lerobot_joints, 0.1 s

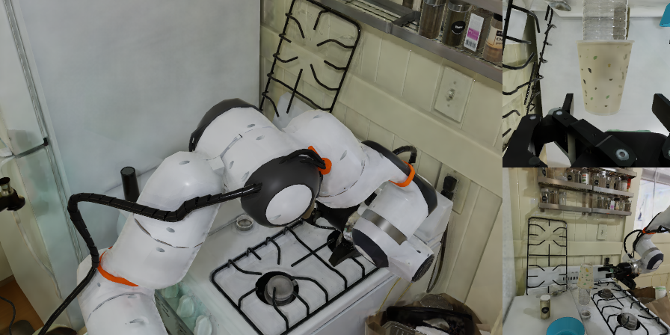R joints -23 30 2 -119 78 89 -149, 559 67 185, 18 98 -8, -98 18 0, 87. Camera -265 -505 1084, 57 51 -65, 67 -75 0
{"j1.pos": -23.4, "j2.pos": 29.6, "j3.pos": 2.1, "j4.pos": -118.6, "j5.pos": 77.5, "j6.pos": 88.7, "j7.pos": -148.8, "grip.pos": 100}

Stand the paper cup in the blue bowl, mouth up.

{"j1.pos": -21.7, "j2.pos": 29.8, "j3.pos": 4.7, "j4.pos": -119.6, "j5.pos": 80.3, "j6.pos": 92.4, "j7.pos": -149.4, "grip.pos": 100}
